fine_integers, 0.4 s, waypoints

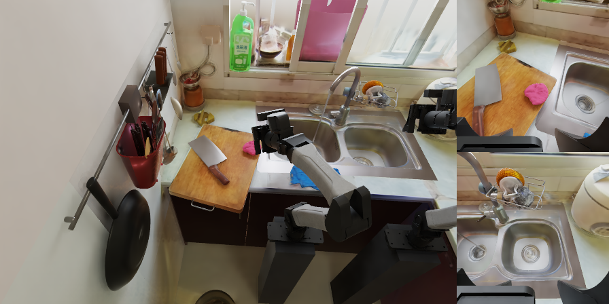R 333 -224 242, 76 -3 -65, -2 -100 2, 73. L 258 339 192, 75 29 -60, 35 -93 -2, 65. Camera -446 426 963, 65 5 -75, 7 -100 0
33337,-22393,24192,28306,-205,13024,7309,25782,33948,19234,-26177,-4683,-13091,6543

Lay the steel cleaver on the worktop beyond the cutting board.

33336,-22393,24190,28307,-205,13022,7309,18853,43050,13052,-24790,-7579,-12440,6749
